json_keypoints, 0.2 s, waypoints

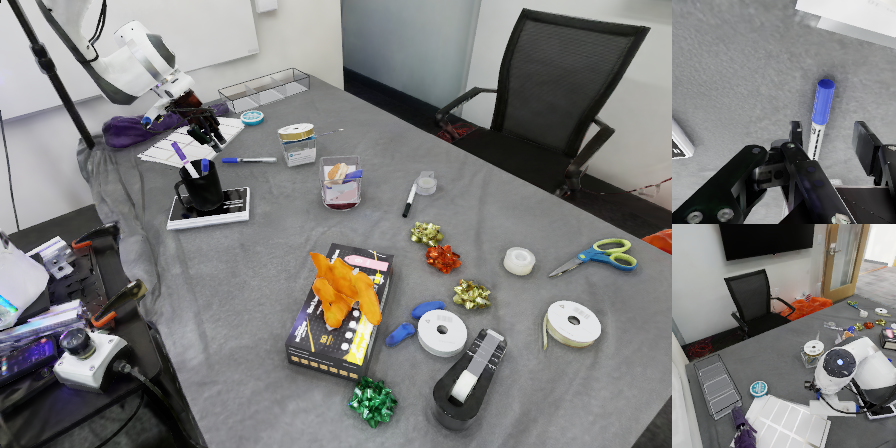R 532 262 65, 33 -28 -90, 63 78 -1, 43. Camera 268 -735 604, 40 63 -67, 81 -58 -5
{"arm": {"points": [492.2, 295.1, 173.5, 512.1, 237.1, 65.6, 551.8, 286.3, 65.1]}}

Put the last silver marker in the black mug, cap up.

{"arm": {"points": [490.9, 294.9, 174.3, 511.7, 237.5, 66.2, 550.7, 287.8, 65.8]}}
